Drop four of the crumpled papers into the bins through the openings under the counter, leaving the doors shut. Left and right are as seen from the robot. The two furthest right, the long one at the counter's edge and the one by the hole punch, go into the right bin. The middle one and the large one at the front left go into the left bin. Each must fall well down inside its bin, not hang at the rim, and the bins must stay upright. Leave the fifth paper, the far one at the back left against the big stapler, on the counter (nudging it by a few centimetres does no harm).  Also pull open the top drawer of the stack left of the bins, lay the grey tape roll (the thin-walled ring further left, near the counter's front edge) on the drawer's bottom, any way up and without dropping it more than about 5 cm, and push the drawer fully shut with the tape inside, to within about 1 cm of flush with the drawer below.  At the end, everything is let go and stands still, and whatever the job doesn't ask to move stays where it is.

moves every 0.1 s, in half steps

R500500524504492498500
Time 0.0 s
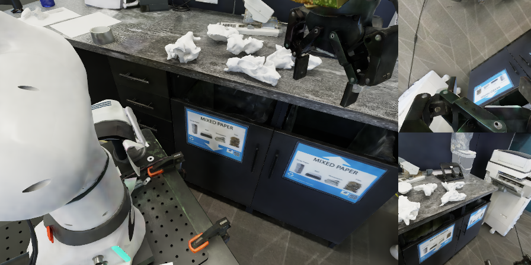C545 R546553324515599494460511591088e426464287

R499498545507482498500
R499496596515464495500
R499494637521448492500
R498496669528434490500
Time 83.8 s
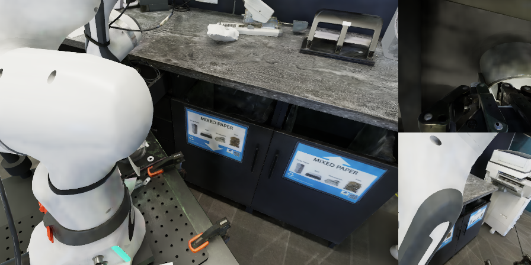C545 R429636461509596528403502524014e460495370

R484504512504498504490
R483506509504498504490
R486508506
R490508505
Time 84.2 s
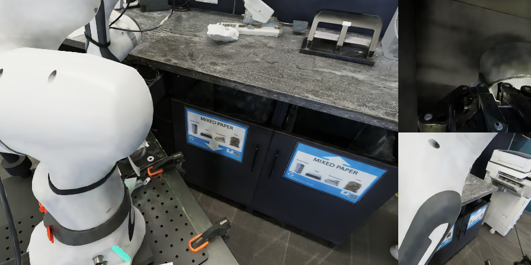C545 R427637462508595530403500523014e459496370

R497506503
hold
hold
hold
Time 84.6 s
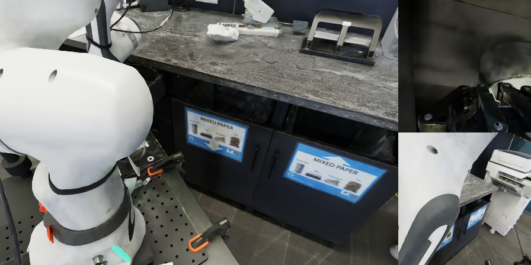C545 R427637462507595530403500523014e459497371

hold
hold
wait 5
R500496497500500500515
R500494497500500500515
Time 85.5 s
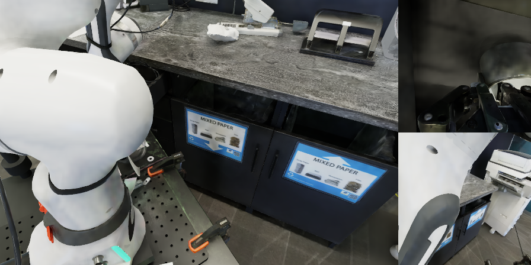C545 R427637462507595530403500523018e459497371

R500494497500500500515
R500494497500500500507
R498470490
R498446485
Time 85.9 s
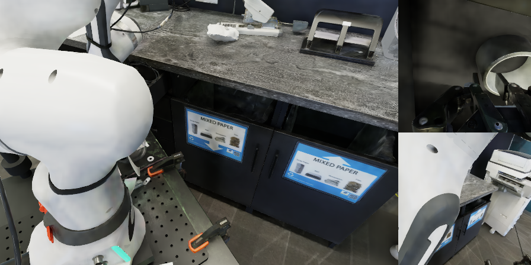C545 R426636463507595531403499523029e459496370

R494414471492500500500
R491390454485500502500
R492388444472496501500
R496396436463494502500
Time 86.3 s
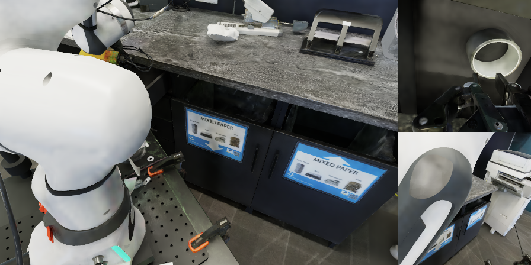C545 R423622461505596526403498525029e462489365

R482410413455492505500
R467420391448494509500
R441450357450498511500
R426476332455502511500
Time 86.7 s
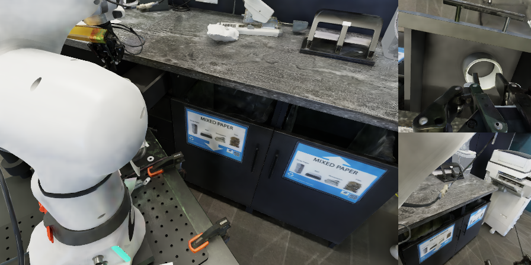C545 R416612449500600505403499526029e465482359

R419502318462504509500
R421518314464506507500
R446552348476508503500
R466582385490508499500
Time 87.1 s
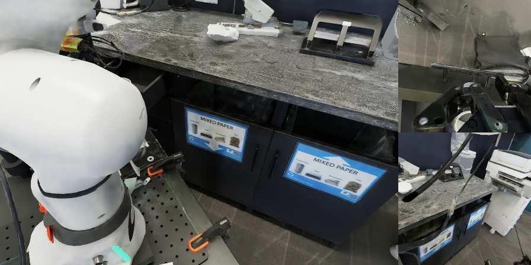C545 R403616426497600491404499529029e462480357

R489612435504506496500e466526528
R497636470514504497500
R503630494515502495500
R503616508514500497500
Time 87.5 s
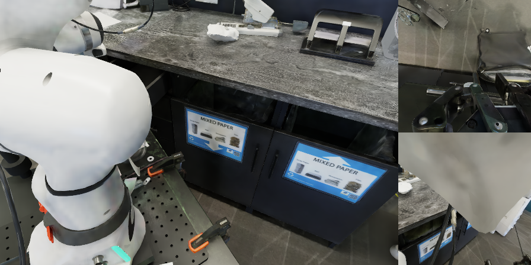C545 R404633421500600498405500531029e457484361

R510570528511500497500
R515530546510500498500
R523502570511500497500
R531492585513500495500
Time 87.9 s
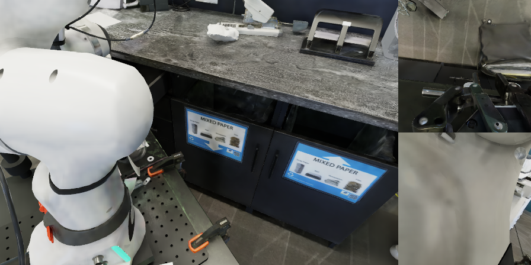C545 R406639426501600503405500531029e455488365

R542496606517500494500
R556498635522500490500
R567500656525500488500
R570502667528500487500
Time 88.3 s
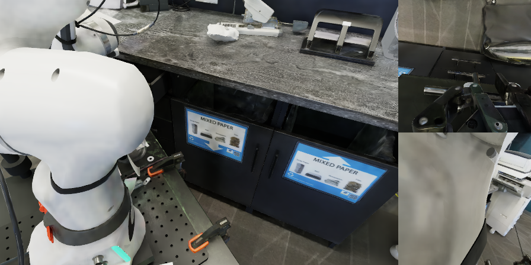C545 R414638441506599513405502531029e454490366

R565504657526498486500
R558506645525498488500
R545508617519498491500
R533510595514500494500
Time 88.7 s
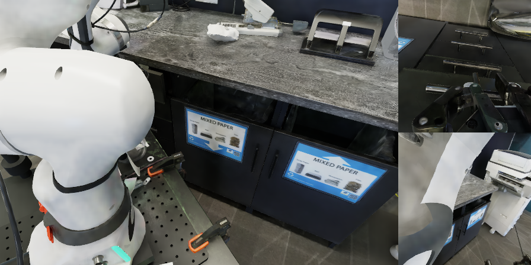C545 R422637458512597523405504531029e453495370

R525510577510500495500
R520510567510500495500
R514510550507498495500
R507510536
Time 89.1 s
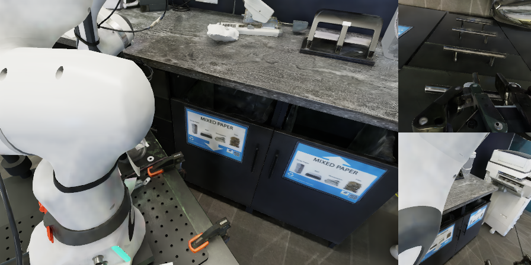C545 R425638465513595527405505531029e453498371

R503508527
R501508520
R502508518
R504506517
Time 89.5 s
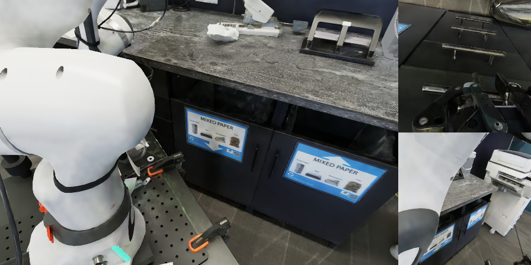C545 R425638466514595528405505531029e452499372

R504506517
R505504513
R503504508
R503500506
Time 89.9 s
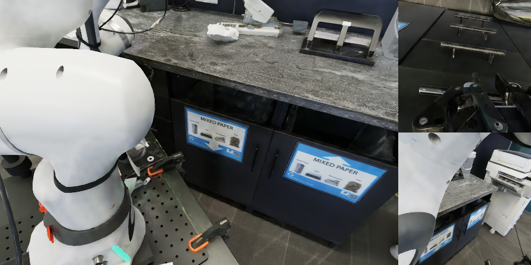C545 R425639467514595528405505531029e452500373

R504498504
R504496504
R504494504
R504494504
R504494504
R504494504
R504494504
R504494504
R504494504
R495484482500500500540
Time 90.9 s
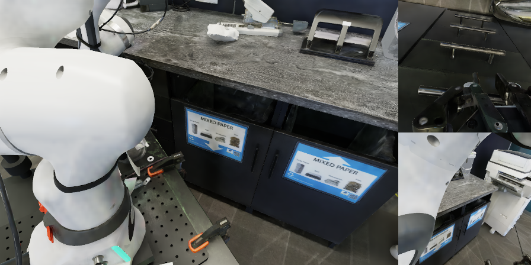C545 R425639467514595528405505531030e452500372

R483474460500500500540
R473434435497500506540
R466396410495500509540
R469386404492502512539
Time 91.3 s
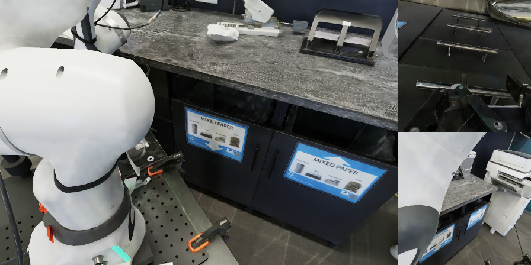C545 R421632466512595530405502530063e452496370

R476392402489502512530
R490430410488500508521
R500468416487498502512
R502494426487498499500
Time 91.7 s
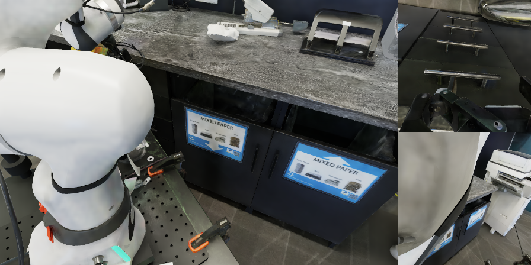C545 R419620462508595530405499531088e454486363

R498508434487498499500
R496508439489500501500
R496506445489500501500
R499502450489500501500
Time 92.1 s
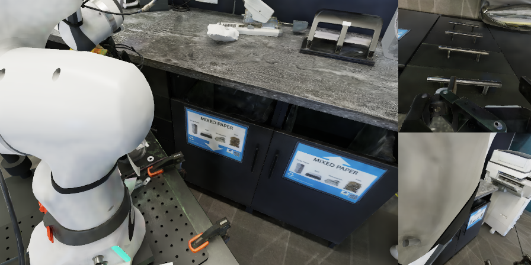C545 R418621458508596527405499531088e454485362

R501500463493500499500
R503500476
R502500489
R501502496
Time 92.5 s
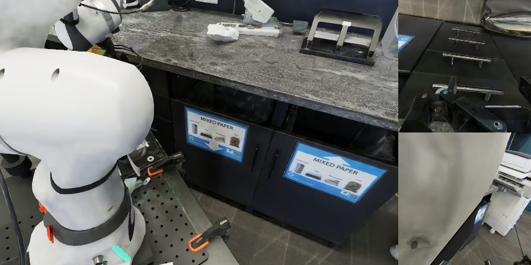C545 R419621454508596525405501530088e455483360

hold
R500502506
R499502507
R497502506
R497502506
R497502506
R497502506
R497502506
R497502506
R497502506
R497504503
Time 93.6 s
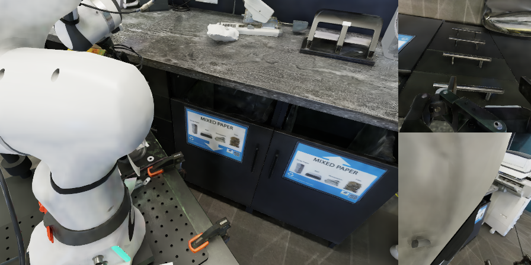C545 R419620454509596525405500531088e455483360

R497504503
R499506501
R499506501
R499506501
R499504501
hold
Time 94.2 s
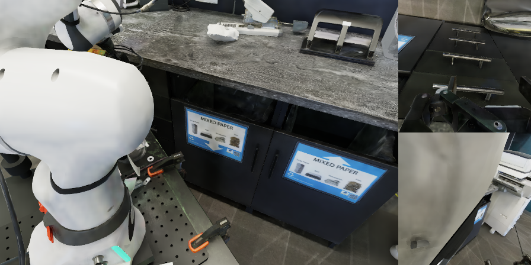C545 R419621454508597525405500531088e455484361

hold
hold
hold
hold
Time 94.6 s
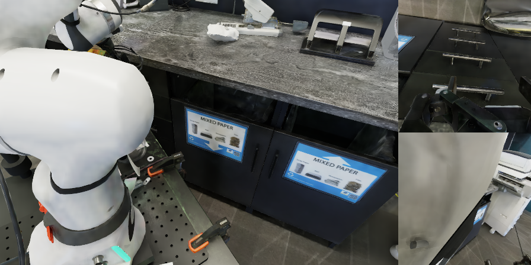C545 R419621454508597525405500531088e455484361

done
